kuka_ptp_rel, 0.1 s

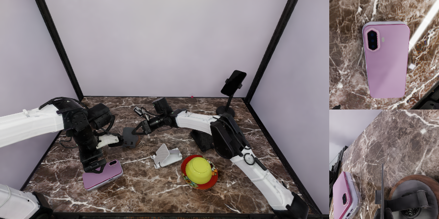R joints 48 155 130 -13 -52 14, 369 148 67, -21 90 -37, 73 -11 -67, 2. L joints -39 80 65 -74 0 21, 178 257 124, 0 0 -100, -87 -50 1, 94. Camera -144 5 660, 76 0 -65, 0 -100 1

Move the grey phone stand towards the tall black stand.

R: PTP_REL {A1 0.00, A2 0.11, A3 0.22, A4 -0.12, A5 0.03, A6 0.00}
R: GRIP(0.0)
L: GRIP(95.0)
